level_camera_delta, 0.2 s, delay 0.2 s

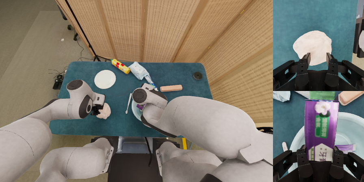R 60 743 234, 15 95 27, 86 1 -50, 50. L -282 724 140, 0 99 -16, -5 -16 -99, 38. Camera 846, -1 93 37, 100 1 0

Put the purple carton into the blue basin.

R502499497500500500499 L500500500500500500500
